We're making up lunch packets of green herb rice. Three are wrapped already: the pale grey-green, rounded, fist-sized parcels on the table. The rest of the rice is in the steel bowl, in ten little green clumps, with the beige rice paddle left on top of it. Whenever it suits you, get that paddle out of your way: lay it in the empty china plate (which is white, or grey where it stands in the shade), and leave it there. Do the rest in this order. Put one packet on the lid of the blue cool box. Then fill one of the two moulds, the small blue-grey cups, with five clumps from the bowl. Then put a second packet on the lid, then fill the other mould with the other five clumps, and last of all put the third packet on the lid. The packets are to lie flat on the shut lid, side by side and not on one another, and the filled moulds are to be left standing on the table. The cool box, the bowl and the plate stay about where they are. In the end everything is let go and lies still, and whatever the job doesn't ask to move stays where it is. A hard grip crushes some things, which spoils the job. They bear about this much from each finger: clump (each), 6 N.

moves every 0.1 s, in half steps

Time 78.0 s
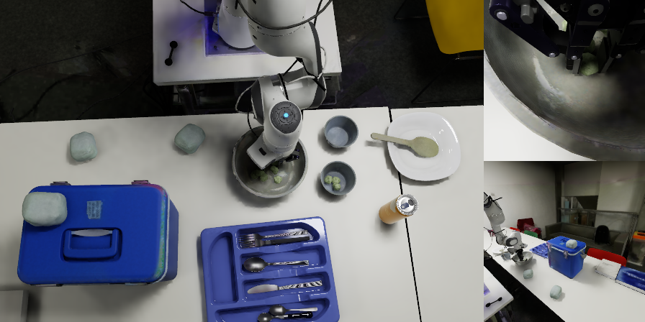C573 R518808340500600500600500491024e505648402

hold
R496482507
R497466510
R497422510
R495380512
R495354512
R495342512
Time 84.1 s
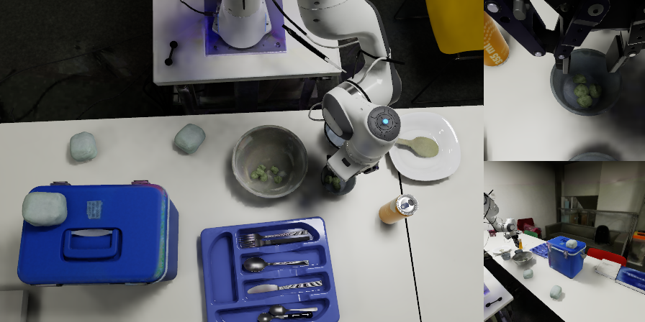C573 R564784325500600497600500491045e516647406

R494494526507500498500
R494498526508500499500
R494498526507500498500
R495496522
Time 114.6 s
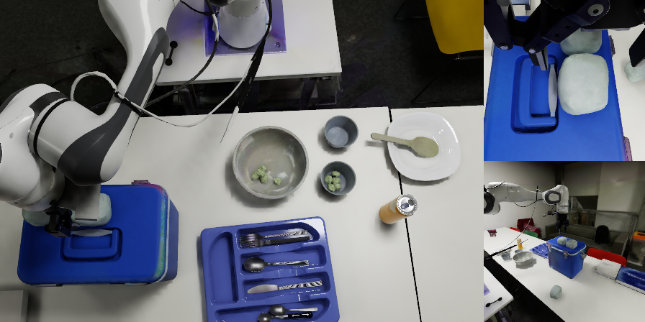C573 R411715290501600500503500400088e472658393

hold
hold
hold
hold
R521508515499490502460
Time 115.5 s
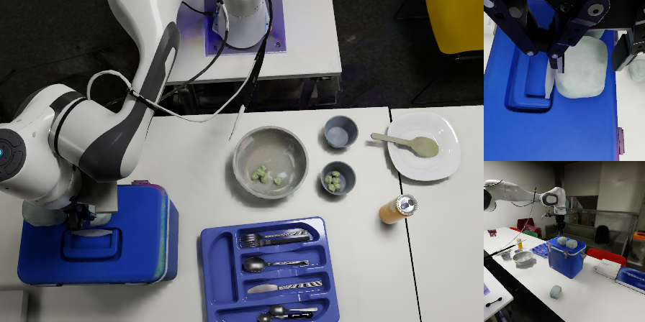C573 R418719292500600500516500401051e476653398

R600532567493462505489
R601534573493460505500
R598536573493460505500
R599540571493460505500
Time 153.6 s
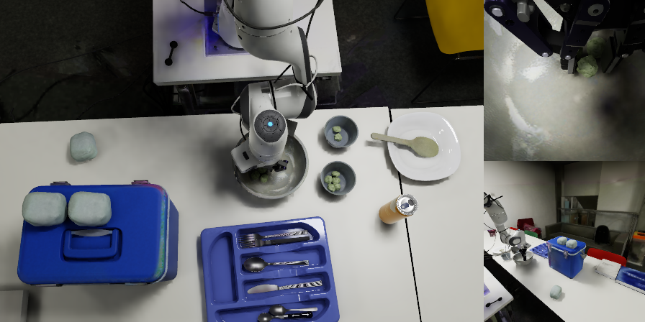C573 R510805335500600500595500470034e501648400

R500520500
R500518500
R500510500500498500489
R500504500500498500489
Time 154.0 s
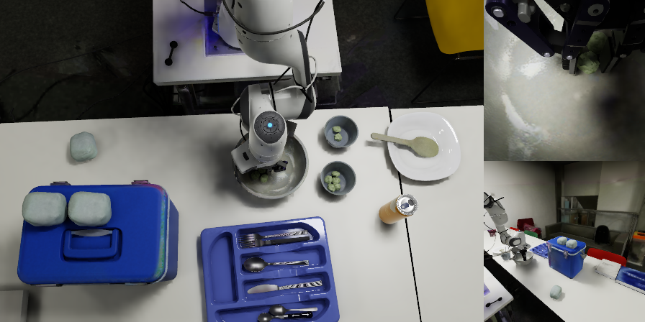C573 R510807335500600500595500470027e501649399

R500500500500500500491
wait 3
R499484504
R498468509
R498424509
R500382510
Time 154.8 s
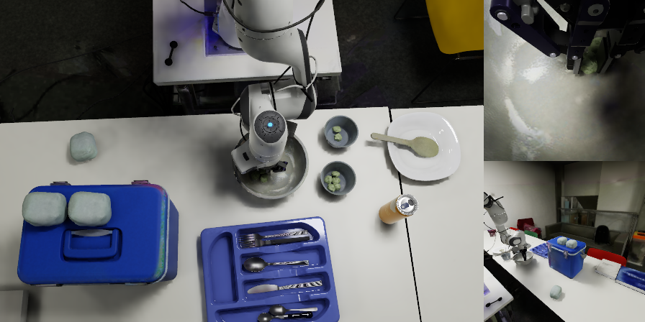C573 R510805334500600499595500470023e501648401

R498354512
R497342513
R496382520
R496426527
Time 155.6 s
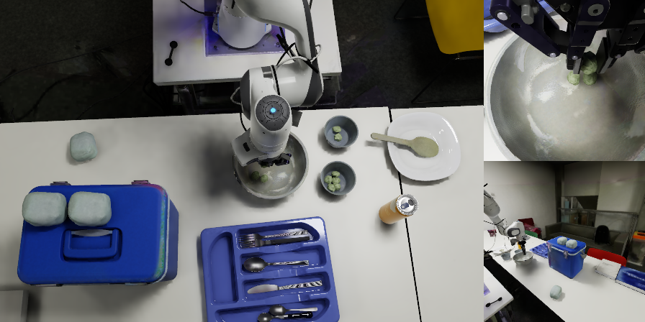C573 R510784333500600499595499470023e499639417

R496492517
R498490512
R498492506
R497494503
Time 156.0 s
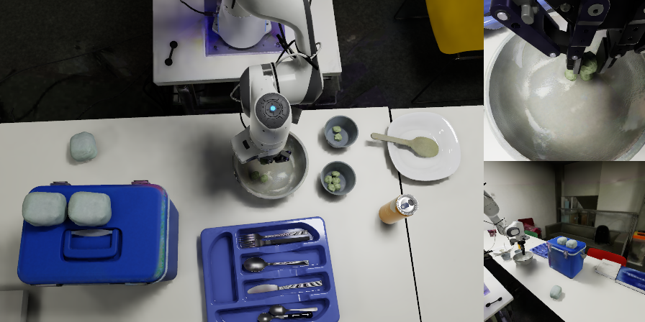C573 R510783335500600500595500470023e499638418

hold
hold
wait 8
R526502506500488500500
R551500516500478500500
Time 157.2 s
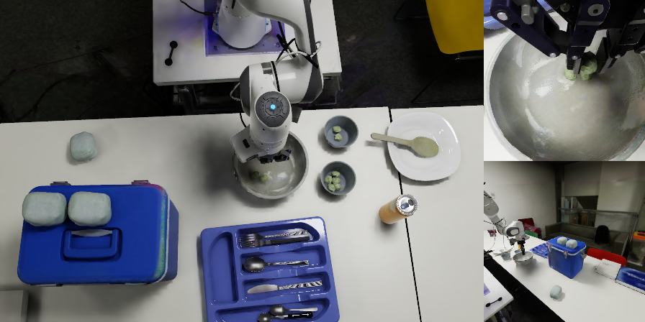C573 R510783335500600500595500470023e498638419

R578498528500468500500
R593498535500462500500
R589494537500462500500
R586492537497460500500
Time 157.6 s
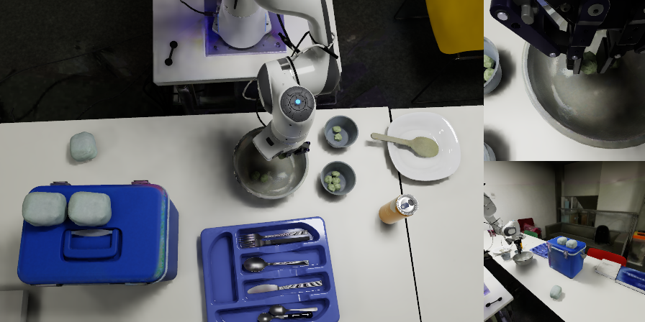C573 R524784340500600501599500488023e501638420

R584488536497460500500
R579488534497462500500
R583488535498460499500
R584488536498460499500
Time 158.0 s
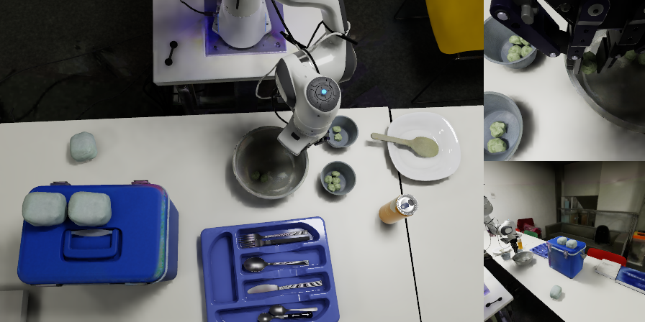C573 R536783344500600501600500506023e504638422

R580490535498462499500
R582490536498460499500
R584490536498460499500
R581490531499462502500
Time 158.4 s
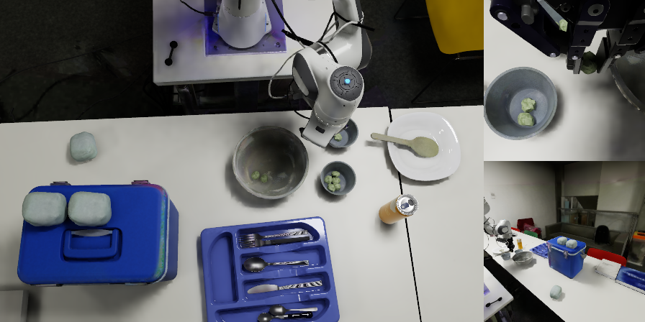C573 R549783350500600501597500525023e506638423

R585496529499460502500
R588502529500460500500
R581508525500464500500
R577530522501474498500
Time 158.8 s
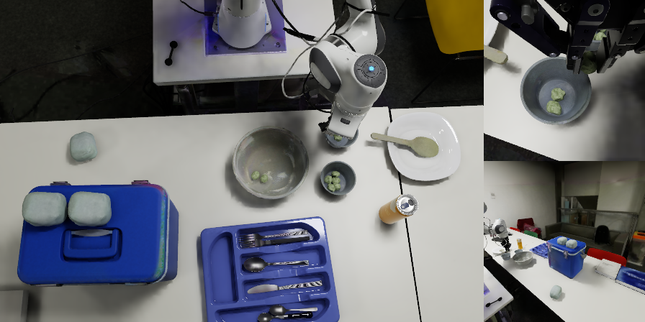C573 R560782355499600500591501541023e509638423

R574550517501484498500
R556576507501492498500
R543596499
R529580493
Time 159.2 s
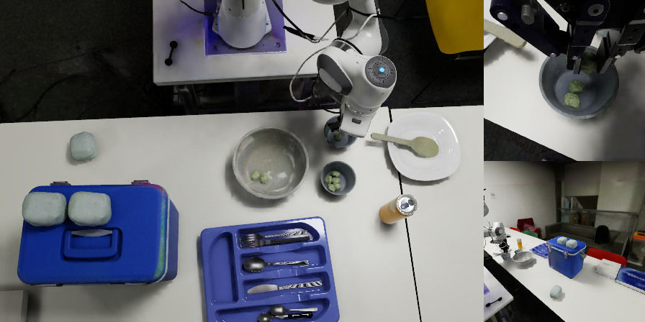C573 R566789358499600500588501547023e513641418

R522582489
R519580487
R519560487
R519542490
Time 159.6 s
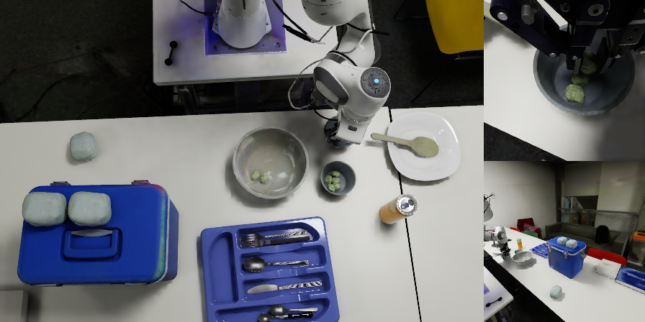C573 R566800358499600501588501547023e517646410

R519522490
R519510490
R514506493497502497506
R508506496498502499506
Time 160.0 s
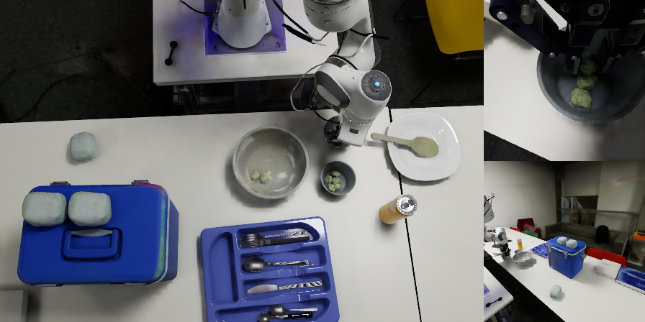C573 R568803357500600500589500546027e519648407

R503506500500500500505
R499504502
R495486503
R492468506
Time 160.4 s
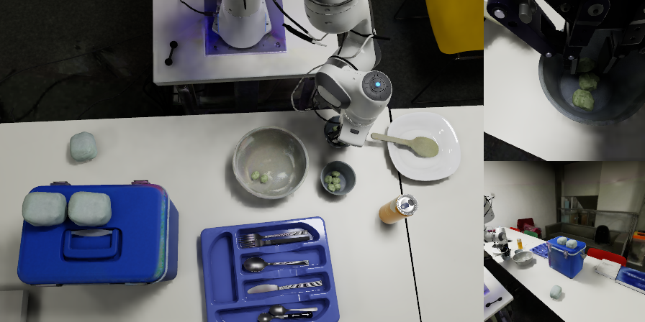C573 R569803357500600500589500546029e519648407

R491434508
R490400510
R491382511502500501516
R488374511502498501516
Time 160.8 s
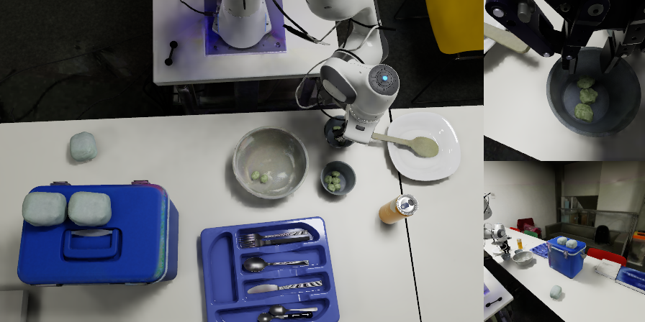C573 R571793355500600498589500545037e516644413

R483408514504498501513
R479442519
R477474522506496502500
R477490522507496501500
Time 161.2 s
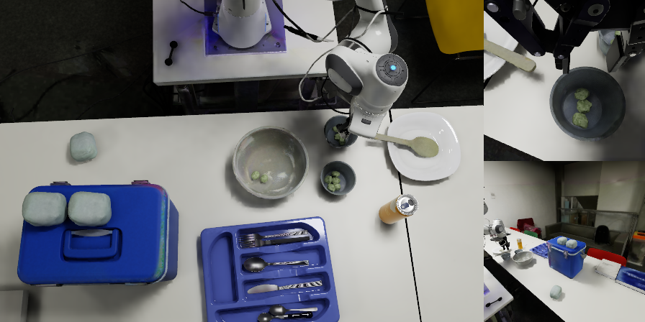C573 R571784355500600498590501544045e513640419

R479494522507496501500
R481494520506496499500
R484492516
R488490511
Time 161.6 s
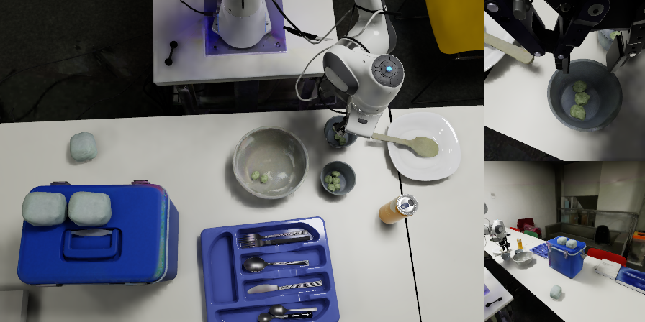C573 R569784357500600500589500545045e512640420

R495490506
R497494503
hold
hold
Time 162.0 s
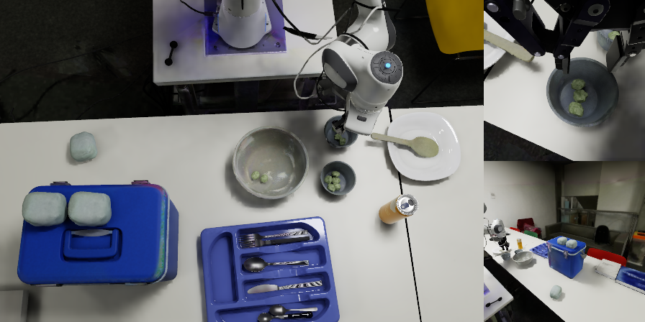C573 R568783358500600500589500546045e511639422

R503504497
R503504497
R503502497
R503502497
R503502497
R503502497
R503502497
R499502494e502502494
R490504484500496500500e499502492
R475504471500492500500e496504489
R456504456500486500500e491504485
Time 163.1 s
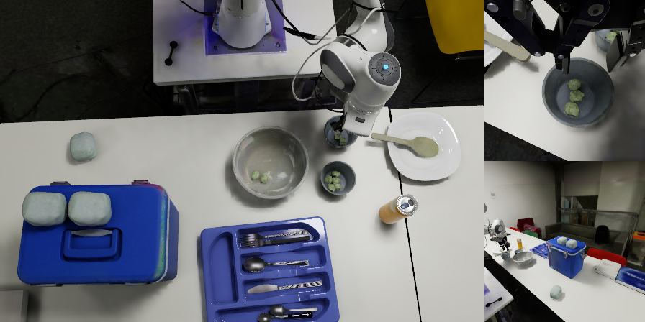C573 R566783356500600500588500548045e511639421

R437504441500480500500e488504483
R422504431500476500500e485504480
R409504425501472498500e482506478
R397504423501470498500e479506475
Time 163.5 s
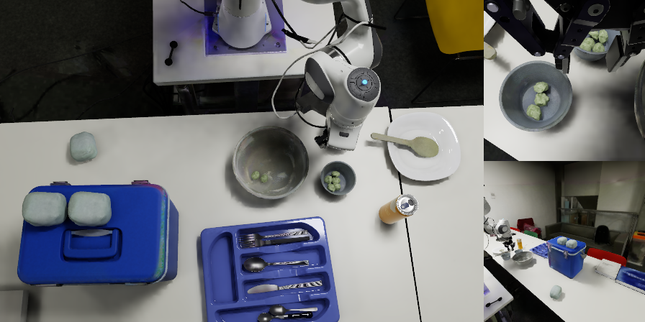C573 R554783347500600500582500558045e508639420

R389506424501468498500e478506474
R382506426500466500500e478506474
R380506432500464500500e476506475
R379506439500464500500e478506477
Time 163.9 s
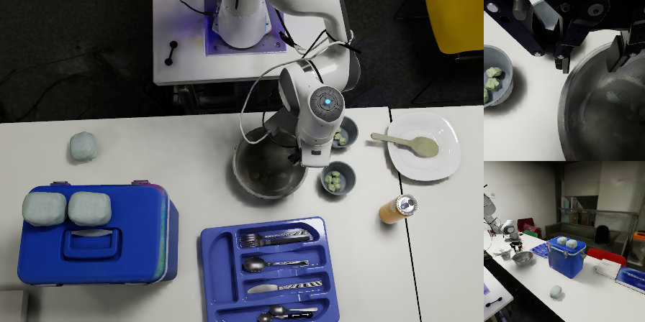C573 R535783336500600500571500571045e504639417

R384504446500466500500e477506478
R390504454500468500500e480506481
R403504461502472501500e481506482
R416504470502476501500e486506483
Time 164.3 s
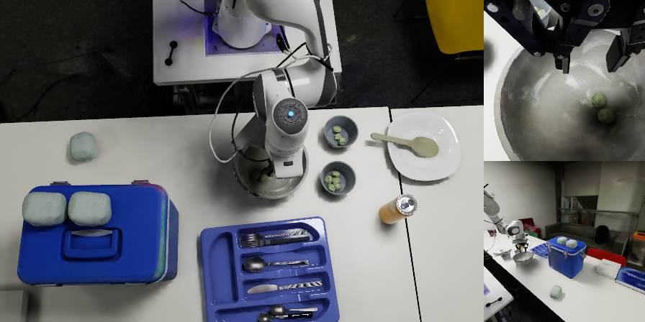C573 R517783330500600500559500580045e500640416

R435504475502480501500e489506485
R457504483500486500500e493506486
R479504488500492500500e496504489
R494504492
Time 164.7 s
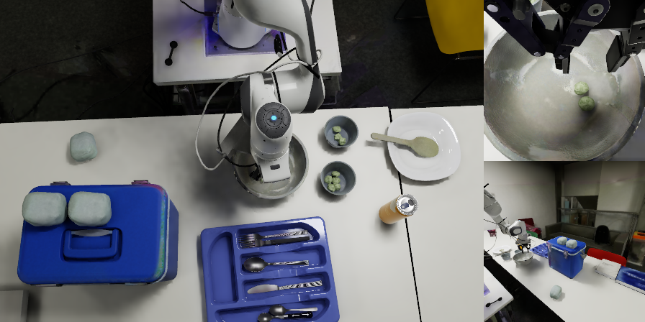C573 R510783328500600500554500584045e499640415

R499504492
R501504493
R501504493
R501504493
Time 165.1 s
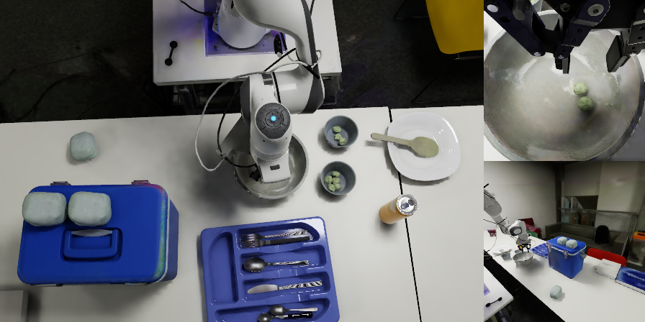C573 R510783328500600500554500584045e499640415

R501504496
R501504496
hold
hold
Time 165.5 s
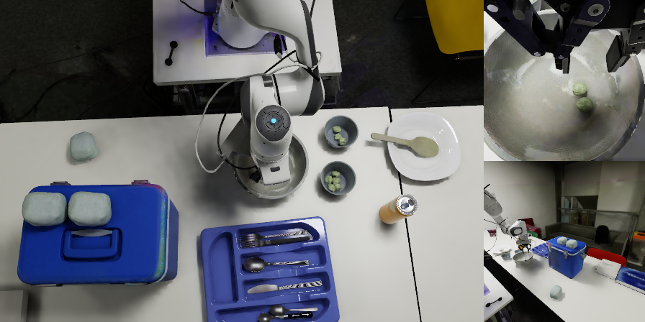C573 R510784327500600500553500584045e499640414

hold
hold
hold
R500522500500494500489
R501546498500490500489
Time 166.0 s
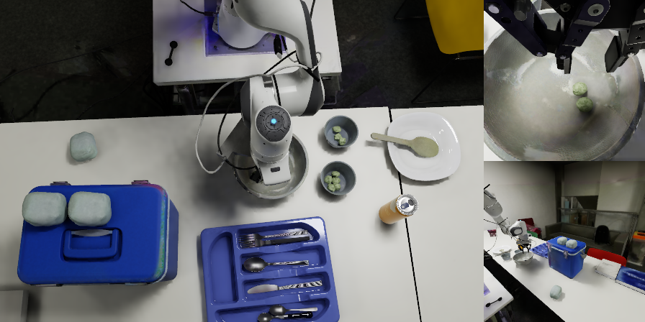C573 R510784328500600500552500585038e499641412

R503574497500486500492
R502594494500484500500
R502594491500484500500
R500592490497488500500
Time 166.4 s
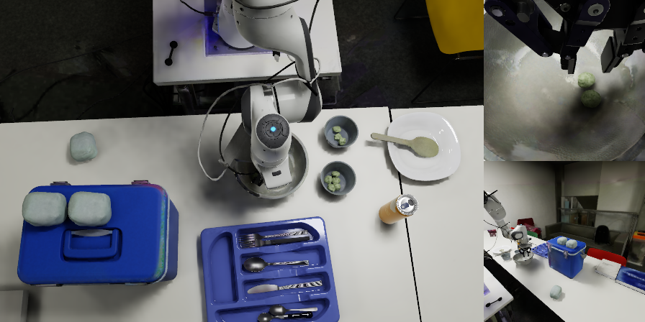C573 R511796328500600501546499589034e500645405

R499586489497494500500
R499560489
R498536490
R499514489
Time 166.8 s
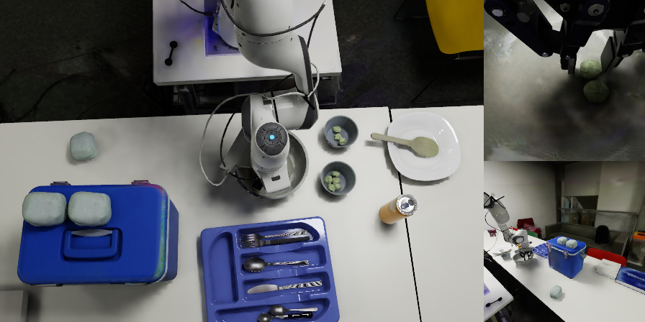C573 R511805328500600502545498589034e501650398

R498502490
R498498493
R498498496
R497510497
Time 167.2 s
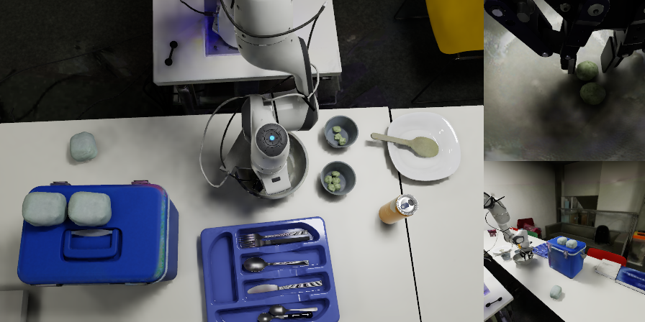C573 R511805327500600501545499589034e501651397

R497522500
R499522502
R499520502
R499510502500500500489
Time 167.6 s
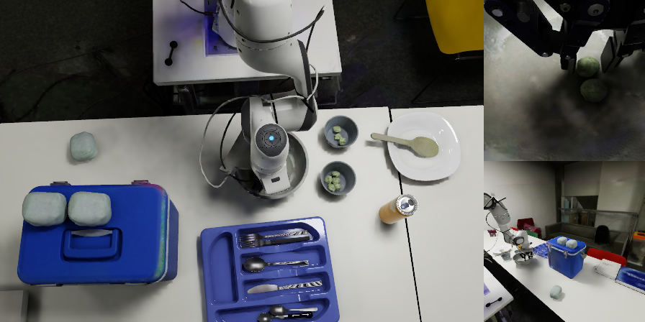C573 R511807327500600500544500590034e501652396

R498502499500500500489
R500500497500500500491
hold
hold
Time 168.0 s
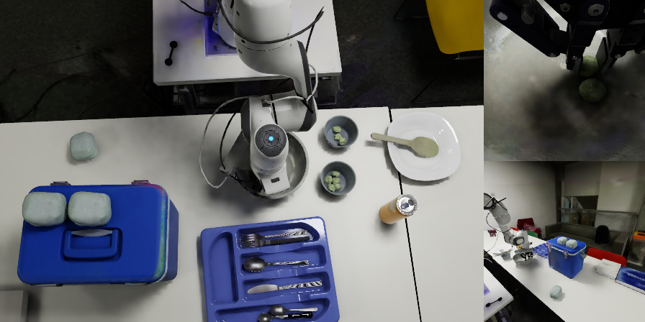C573 R511807327500600500545500590023e501652396

hold
R499484504
R498468509
R498424509
R498382512
R498356512
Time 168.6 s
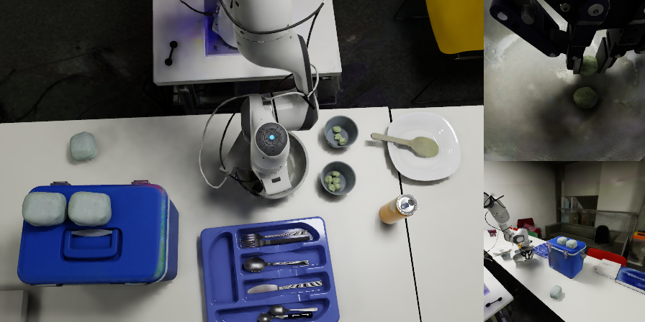C573 R511800325500600499544500590023e500649400

R498346512
R498384519
R497430526
R499470530
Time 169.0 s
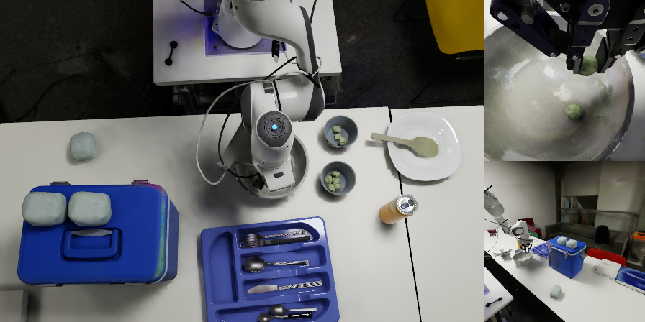C573 R511784323500600498544501590023e499642411

R499492530
R500498526
R501496521
R500492516
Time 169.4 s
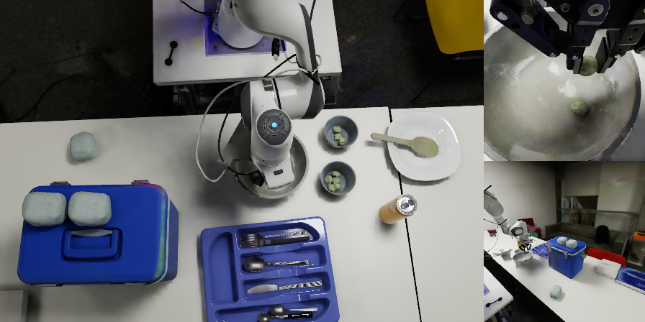C573 R511785326500600500544500590023e499641412

R501490511
R501490506
R502494504
hold
